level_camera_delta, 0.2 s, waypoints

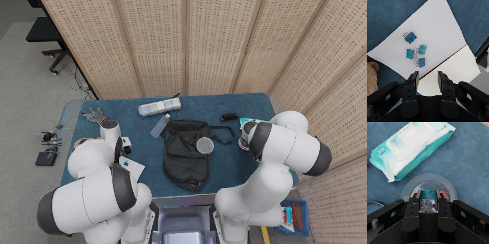R 413 1088 522, 29 92 27, 62 4 -78, 23. L -380 1044 336, -16 95 -27, 49 -16 -86, 34. Camera 1160, 0 86 51, 100 0 0

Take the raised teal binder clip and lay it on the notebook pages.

R485472491500500500492 L530495510505503489500
